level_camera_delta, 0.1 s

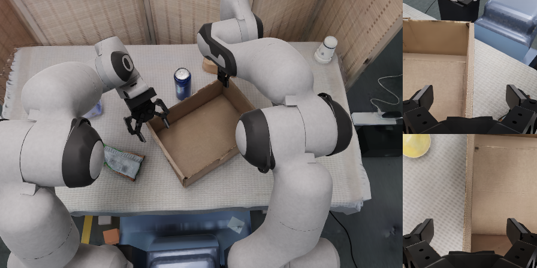R 141 954 638, 12 97 -21, -79 -4 -61, 85. L -139 963 426, 40 69 -60, -81 -4 -59, 85. Camera 1121, 1 92 40, 100 -2 0

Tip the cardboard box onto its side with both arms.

R502515505500504496500 L505509502497502493500
